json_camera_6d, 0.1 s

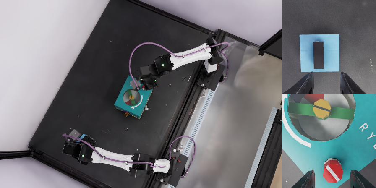R 16 -45 1231, -32 36 88, -46 -87 19, 35. L -297 258 1211, -25 -3 97, 66 -74 15, 27. Camera 1369, 0 -22 -98
{"right": {"position": [0.016, -0.045, 1.231], "rotation": [-0.827, 0.344, -0.444, -0.463, -0.865, 0.192], "gripper": 0.035}, "left": {"position": [-0.297, 0.258, 1.211], "rotation": [-0.707, -0.675, -0.211, 0.660, -0.737, 0.148], "gripper": 0.027}}

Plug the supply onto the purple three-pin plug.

{"right": {"position": [0.016, -0.045, 1.231], "rotation": [-0.827, 0.344, -0.444, -0.463, -0.865, 0.192], "gripper": 0.035}, "left": {"position": [-0.306, 0.266, 1.220], "rotation": [-0.720, -0.664, -0.202, 0.640, -0.748, 0.175], "gripper": 0.026}}
